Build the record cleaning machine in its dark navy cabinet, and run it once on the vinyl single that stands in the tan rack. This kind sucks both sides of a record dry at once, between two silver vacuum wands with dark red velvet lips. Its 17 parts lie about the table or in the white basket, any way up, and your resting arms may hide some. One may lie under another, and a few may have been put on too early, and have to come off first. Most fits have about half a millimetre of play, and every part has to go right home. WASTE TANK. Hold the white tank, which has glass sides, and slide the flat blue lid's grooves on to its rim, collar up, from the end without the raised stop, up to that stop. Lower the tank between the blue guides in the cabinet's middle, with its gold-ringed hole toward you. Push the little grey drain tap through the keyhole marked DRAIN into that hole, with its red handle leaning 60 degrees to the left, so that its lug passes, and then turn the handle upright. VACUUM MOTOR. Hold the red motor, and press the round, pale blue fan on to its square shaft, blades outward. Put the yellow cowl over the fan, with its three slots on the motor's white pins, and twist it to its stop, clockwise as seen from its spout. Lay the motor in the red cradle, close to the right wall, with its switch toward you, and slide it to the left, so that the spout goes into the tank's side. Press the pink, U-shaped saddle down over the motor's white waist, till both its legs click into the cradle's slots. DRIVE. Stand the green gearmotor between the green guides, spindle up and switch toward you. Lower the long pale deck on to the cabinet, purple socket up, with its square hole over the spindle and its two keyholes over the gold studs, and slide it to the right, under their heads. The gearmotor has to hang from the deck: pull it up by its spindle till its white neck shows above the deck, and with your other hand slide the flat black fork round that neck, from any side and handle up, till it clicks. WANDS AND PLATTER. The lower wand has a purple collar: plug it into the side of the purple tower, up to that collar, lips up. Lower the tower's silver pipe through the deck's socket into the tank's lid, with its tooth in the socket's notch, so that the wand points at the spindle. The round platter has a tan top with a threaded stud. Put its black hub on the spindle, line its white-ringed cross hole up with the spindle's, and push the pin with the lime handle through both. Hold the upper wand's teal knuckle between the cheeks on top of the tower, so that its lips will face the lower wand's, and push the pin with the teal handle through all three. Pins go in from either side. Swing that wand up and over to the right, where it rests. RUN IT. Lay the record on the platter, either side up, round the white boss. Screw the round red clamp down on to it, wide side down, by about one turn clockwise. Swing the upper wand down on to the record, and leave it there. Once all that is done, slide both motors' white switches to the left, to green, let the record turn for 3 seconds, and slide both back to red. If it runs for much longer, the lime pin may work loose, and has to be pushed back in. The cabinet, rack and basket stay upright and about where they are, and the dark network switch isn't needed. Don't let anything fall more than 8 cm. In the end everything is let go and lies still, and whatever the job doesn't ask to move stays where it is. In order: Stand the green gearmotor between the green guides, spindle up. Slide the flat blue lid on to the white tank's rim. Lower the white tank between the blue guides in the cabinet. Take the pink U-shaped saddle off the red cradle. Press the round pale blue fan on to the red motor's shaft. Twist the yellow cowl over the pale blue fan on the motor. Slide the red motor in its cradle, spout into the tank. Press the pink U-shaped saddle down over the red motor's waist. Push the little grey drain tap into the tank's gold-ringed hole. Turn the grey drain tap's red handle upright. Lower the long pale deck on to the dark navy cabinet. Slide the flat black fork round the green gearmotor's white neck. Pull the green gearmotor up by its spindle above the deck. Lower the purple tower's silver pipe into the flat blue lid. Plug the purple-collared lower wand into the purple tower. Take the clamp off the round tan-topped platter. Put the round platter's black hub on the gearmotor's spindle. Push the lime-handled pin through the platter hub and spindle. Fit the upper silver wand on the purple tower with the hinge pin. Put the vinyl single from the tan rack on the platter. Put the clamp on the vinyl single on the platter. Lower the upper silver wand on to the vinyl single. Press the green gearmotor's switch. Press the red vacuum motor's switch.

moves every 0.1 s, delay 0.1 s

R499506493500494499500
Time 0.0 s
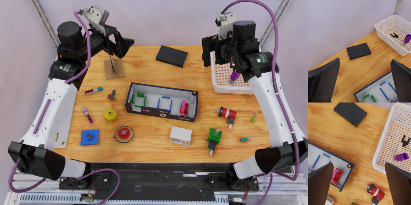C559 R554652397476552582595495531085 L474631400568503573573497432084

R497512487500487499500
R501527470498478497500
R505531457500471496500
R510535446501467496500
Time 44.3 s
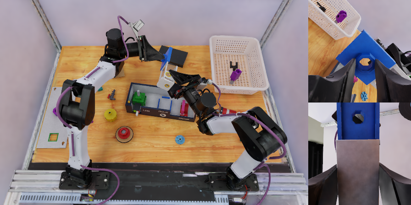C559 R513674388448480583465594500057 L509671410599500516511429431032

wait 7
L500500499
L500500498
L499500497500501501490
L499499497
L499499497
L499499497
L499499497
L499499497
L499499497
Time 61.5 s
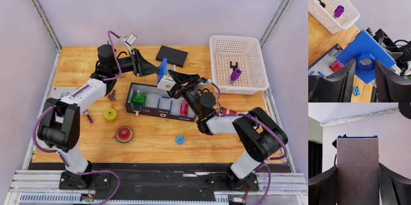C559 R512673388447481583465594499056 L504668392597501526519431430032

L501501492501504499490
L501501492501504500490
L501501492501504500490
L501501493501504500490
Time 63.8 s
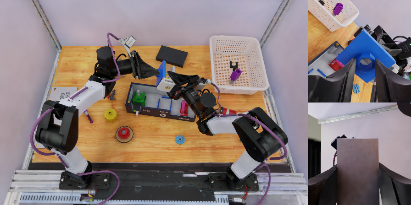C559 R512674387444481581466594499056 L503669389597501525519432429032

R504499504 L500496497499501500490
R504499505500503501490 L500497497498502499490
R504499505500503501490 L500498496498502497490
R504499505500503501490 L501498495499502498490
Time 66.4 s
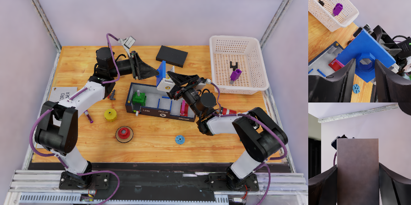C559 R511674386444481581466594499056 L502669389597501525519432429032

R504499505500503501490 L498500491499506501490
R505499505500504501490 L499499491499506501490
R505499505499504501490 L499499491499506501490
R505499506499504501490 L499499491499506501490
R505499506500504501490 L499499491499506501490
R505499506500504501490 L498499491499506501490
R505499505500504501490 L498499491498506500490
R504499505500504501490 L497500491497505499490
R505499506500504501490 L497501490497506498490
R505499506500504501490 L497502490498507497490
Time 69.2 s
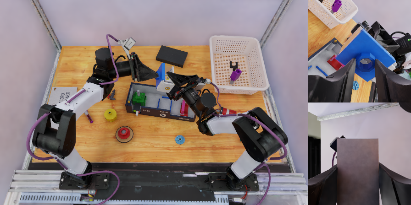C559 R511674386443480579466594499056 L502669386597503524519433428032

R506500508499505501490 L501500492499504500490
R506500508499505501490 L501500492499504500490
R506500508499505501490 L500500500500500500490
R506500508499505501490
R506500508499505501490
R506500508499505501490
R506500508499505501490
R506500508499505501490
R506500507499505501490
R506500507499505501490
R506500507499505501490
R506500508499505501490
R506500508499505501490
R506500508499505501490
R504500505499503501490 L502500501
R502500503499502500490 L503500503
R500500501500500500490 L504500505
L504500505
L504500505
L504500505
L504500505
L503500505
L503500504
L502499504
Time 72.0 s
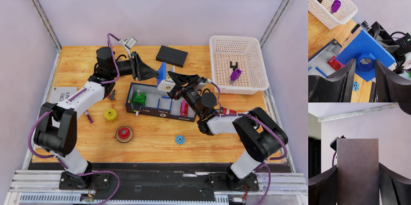C559 R512674386443480580466594499056 L503669387597502523519433428032

R497500499
R498500499
R498500499
R498500499
R498500499
R498500499
R498500499
R498500499
R498500499
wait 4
R499500500500500500516
R499500500500500500516
R499500500500500500515
R497500498
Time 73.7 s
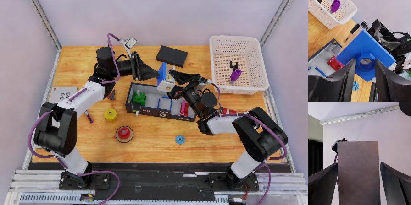C559 R513674387446480582464593498070 L503669387597502523518433428032

R496500496502497497500 L499500502
R495500496502497497500 L499500502
R495500496502497497500 L499500502
R496500496501497497500 L499500502
R497500497501498498500 L499500502
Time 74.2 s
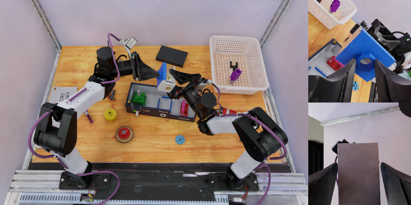C559 R513674387446481582464593498071 L503668387597502522518433428032

R498500498 L499500502
R499499499
hold
hold
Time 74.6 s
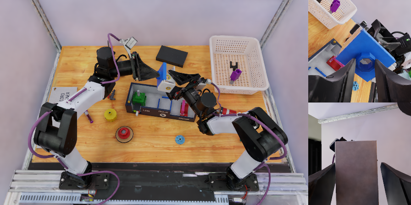C559 R512674387444481581466594498071 L503668387597502522518433428032

R501498500
R501498500
R501498500
R501498500
R501498500
R501498500
R500498500
R500498500
R501498500
R501498500
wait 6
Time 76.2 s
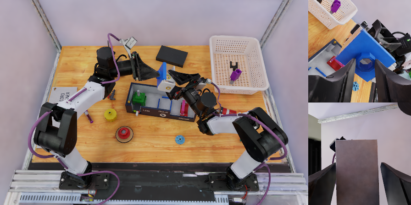C559 R512674387444481581466594498071 L503669387597502523519433428032

hold
R502500496
R505500493 L500500500
R511503484501500500500 L499500501500499500490
R516509477 L499500502
R521515469 L499501502500498501490
R523514466499500499500 L499501502
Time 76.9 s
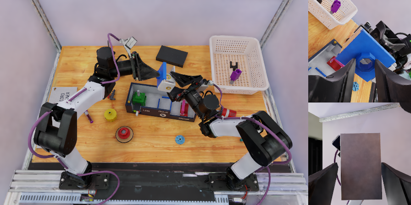C559 R514673383444481580466594499071 L503668387597502523519433428032

R528512472499502499500 L499506503499497503490
R532512479499504499500 L499510504499495505490
R541511494498509499500 L501518504499492513490
R549507506498513499500 L501527506499488521490
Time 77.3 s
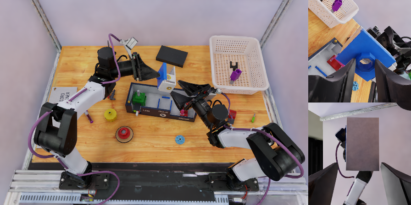C559 R522675375445481582466594499071 L503670387597505525521432430032

R557504516498517499500 L502529504501488530490
R561510521496518498500 L504527499503490536490
R564516524494520498500 L503526495505495542490
R566518525492521498500 L500527493506498545490
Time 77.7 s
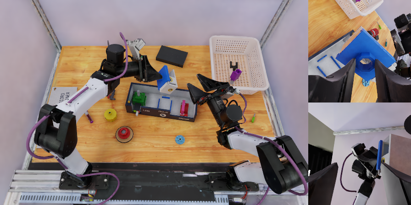C559 R541669381463476590465593511071 L506677390589528536545440434032

R564516524493520499500 L497531494506503549490
R561512523494519499500 L496540495504506553490
R546509518495514500500 L497546495502510554490
R531506515496510500500 L496544494501512554490
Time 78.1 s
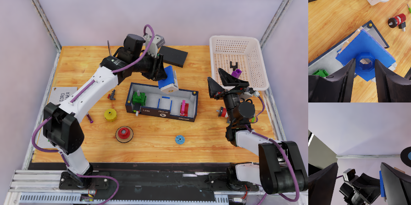C559 R562670388485479597469594516071 L510676390573557539563469428032

R514507510497504500500 L497542493500513547490
R506510507496502500500 L498540495499513540490
R503512506496501500500 L496547495495510530490
R502511505496500500500 L496553496491507523490
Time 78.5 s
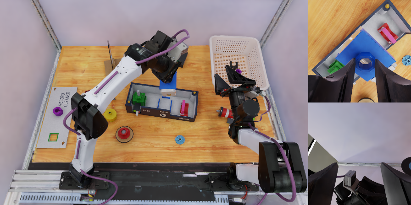C559 R567669390490478597470594518071 L515684391550579535561496421032

R502511505496500500500 L494548495491504517490
R502511505496500500500 L495539495492503512490
R501510505497500500500 L496523494495503507490
R500507503 L498511494497503504490
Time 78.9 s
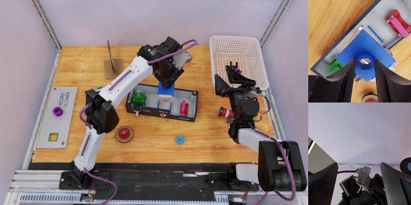C559 R568671391491481598471594516071 L515697392538588528559500419032

R499502501 L499507494498503504490
R499498499 L498508493497502504490
R500496499 L498511493496502505490
R500496499 L498516493494503506490
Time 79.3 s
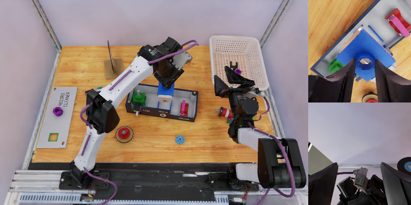C559 R568673391491483598471595514071 L515697391538588528559500419032

R500496499 L499520495493503507490
R500497499 L500522496493503507490
R500497499 L499519494494502506490
R500497499 L497515492495502505490
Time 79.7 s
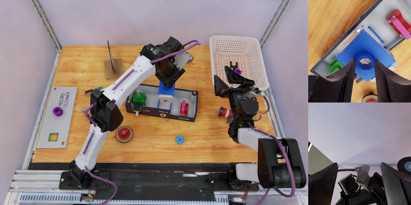C559 R568673391491483598471595514071 L516699393536590526559499419032

R500497499 L496511491496502504490
R500497499 L497509492496502504490
R500497499 L497509492496502504490
R500497499 L497509492496502504490
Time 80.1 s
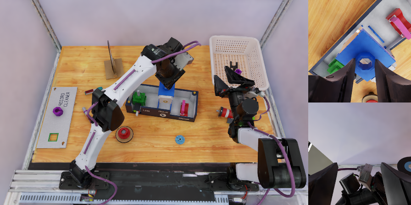C559 R568673391491483598471595514071 L515700392535590525559499419032

R500497499 L497509493497502503490
R500498499 L498508494498502503490
R500498499 L499506497
L498506497
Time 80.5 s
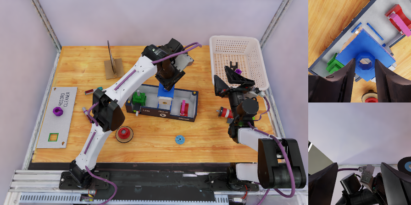C559 R568673391491482598471595514071 L515701391534591523558499419032

L498505498
L498505499
L499503500
hold
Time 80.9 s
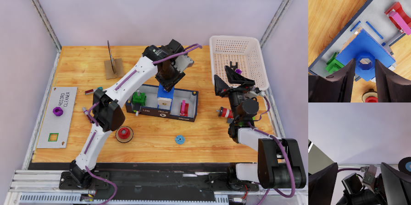C559 R568672391491481598471594515071 L515702390533592522557499418032

hold
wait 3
L500501500498500500490
L500503499496501500490
L502502502498501499490
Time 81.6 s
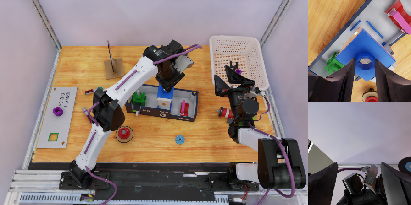C559 R568672391491481598471594515071 L515703390532592521557499418032

L504497505500501497490
L506500505502501495490
L508506506503501494490
L507515505503501494490
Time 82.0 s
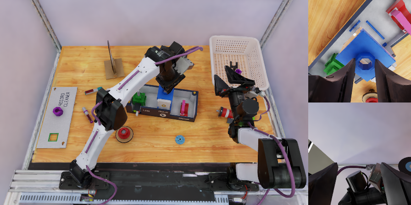C559 R568672391491481598471594515071 L515707391530594519557498418032

L506512504503500494490
L507499506505500492490
L506495505505500493490
L506500505504500494490
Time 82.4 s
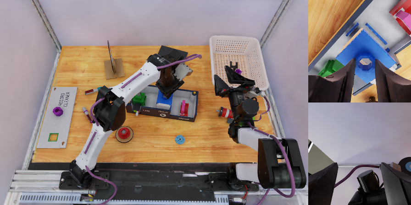C559 R568672391491481598471594515071 L515716390529594517557497418032

L506501505503500495490
L504504504502500496490
L503507504501500497490
L502509502
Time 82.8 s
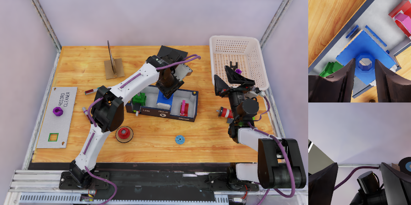C559 R568672391491481598471594515071 L515716390532593519556498418032

L500511501
L499511500
L497511498498500501490
L495512497498500502490
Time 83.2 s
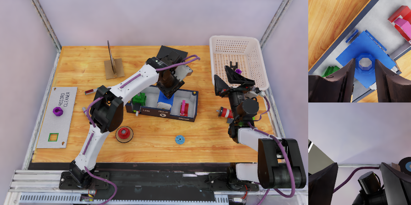C559 R568672391491481598471594515071 L517717391535591521556498417032

L494512496497500502490
L493512496497499502490
L493511496497499503490
L493511495497499503490
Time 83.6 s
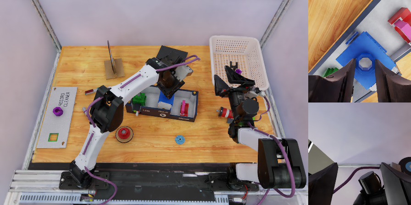C559 R568672391491481598471594515071 L517718391536591521556497417032

L492510495497499503490
L492510495497499503490
L492509495497499503490
L491508494496499504490
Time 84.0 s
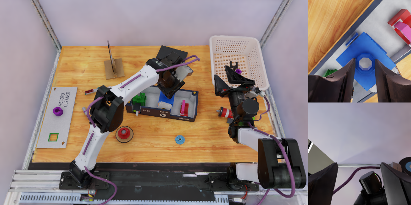C559 R568672391491481598471594515071 L518719392536591522556497417032

L491508493496500504490
L491508493496499504490
L495504498501499499490
L500500502505499493490
L499498502508499491490
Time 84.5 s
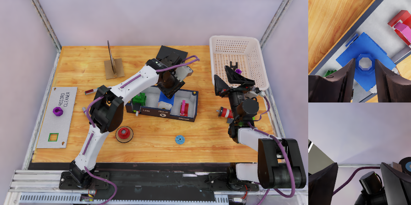C559 R568672391491481598471594515071 L518719392538590523556498417032

L499496502508499490490
L499495503508499490490
L500495503508499490490
L500494504508499489490
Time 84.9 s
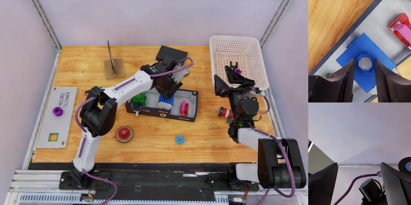C559 R568672391491481598471594515071 L517718391545585529556499417032

L500493504509499489490
L500493503509499489490
L500492504509499489490
L500494503508499490490
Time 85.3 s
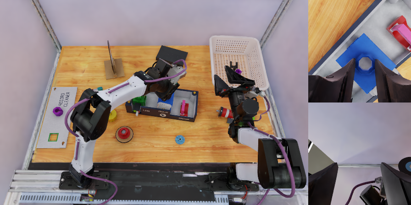C559 R568672391491481598471594515071 L516716391553577536557500418032

L499496502507499491490
L498498502505499494490
L498501501502499497490
L499501501
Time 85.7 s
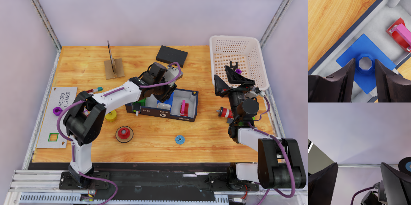C559 R568672391491481598471594515071 L515715390558570541557500418032

L499502502
L499502502
L499502501
L499502502
L499503502
L499504502
L499504502
L500505501
L500505501
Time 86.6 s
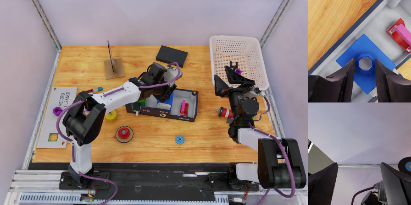C559 R568672391491482598471594515071 L515716390559570541558500418032

L499506501
L499506501
L499507501
L499508501
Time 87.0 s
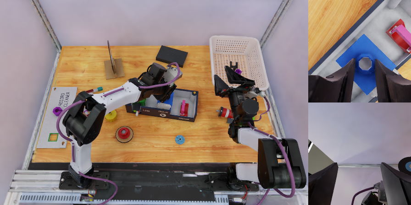C559 R568672391491482598471594515071 L515716390559569542558500418032

L499508501
L499509501
L498509501
L498510501
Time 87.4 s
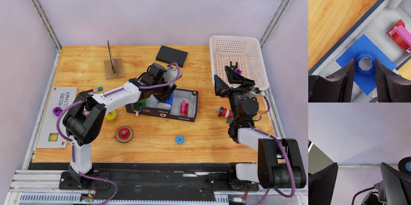C559 R568672391491482598471594515071 L516716390559569542558500418032

L498510501
L498511501
L498512500
L498512500
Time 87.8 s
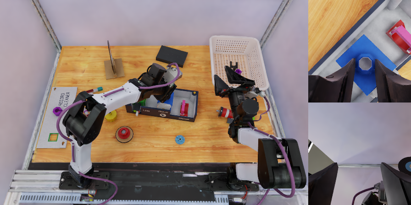C559 R568672391491482598471594515071 L516716390560568542558500418032

L498513500
L498513500
L497514500
L497514500
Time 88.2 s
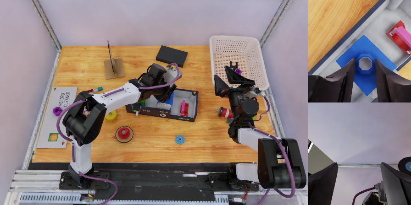C559 R568672391491482598471594515071 L516716391560568542558500418032

L497515500499500503490
L497515500498500503490
L497515499498500503490
L497515499498500503490
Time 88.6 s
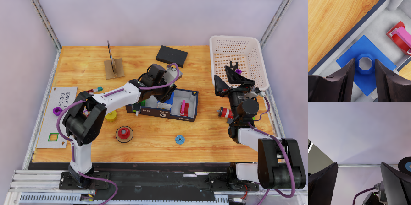C559 R568672391491482598471594515071 L516716391560568543558500418032

L497515499498500503490
L497515499498500503490
L496515499498500503490
L496514499498500503490
L496514499498500503490
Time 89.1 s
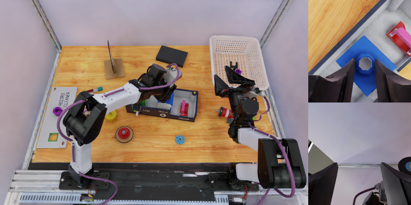C559 R568672391491482598471594515071 L516716391560567543558500418032

L496514499498500503490
L496514499498500503490
L498508501502500499490
L501502504506500494490
L500498503508500491490
